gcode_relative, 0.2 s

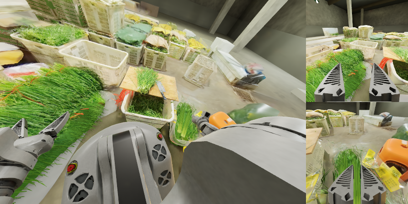R 222 -675 325, 51 -58 -64, -75 -66 0, 26. L 338 271 546, 93 3 -36, 3 -100 -2, 119. Base. Head -25 54. Camera 45 -4 959, 51 -39 -77, -36 -91 22

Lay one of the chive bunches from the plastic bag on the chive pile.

T1 G91 G1 X-9.5 Y6.8 Z-23.1 A0.0 B0.4 C0.3 S60.1
T2 G91 G1 X0.0 Y0.0 Z0.0 A0.0 B0.0 C0.0 S118.9
